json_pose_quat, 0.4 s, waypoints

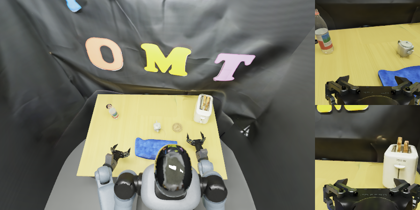R 420 -211 153, 96 13 -26, 13 -99 -1, 103. L 301 328 149, 79 -22 -57, -25 -97 1, 103. Camera -94 38 1371, 53 3 -85, 2 -100 -2
{"right": {"position": [0.420, -0.211, 0.153], "rotation": [0.044, -0.793, -0.049, -0.605], "gripper": 0.103}, "left": {"position": [0.301, 0.328, 0.149], "rotation": [0.065, 0.880, -0.111, 0.457], "gripper": 0.103}}

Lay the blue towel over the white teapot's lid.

{"right": {"position": [0.412, -0.202, 0.153], "rotation": [-0.010, -0.774, -0.254, -0.581], "gripper": 0.053}, "left": {"position": [0.307, 0.323, 0.148], "rotation": [0.010, 0.842, -0.308, 0.442], "gripper": 0.053}}
